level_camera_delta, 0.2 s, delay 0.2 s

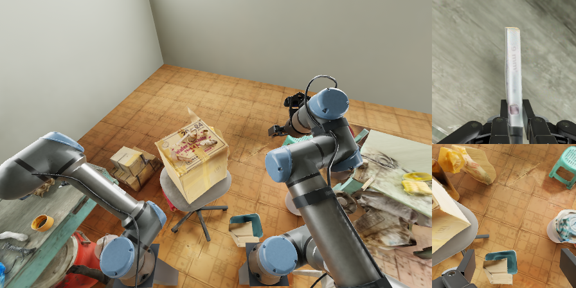R 265 544 489, 0 88 47, 100 0 1, 87. L -902 1041 551, 0 100 0, -35 0 94, 17. Camera 1075, -1 77 64, 100 1 0

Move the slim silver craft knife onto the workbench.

L501512499499500499483
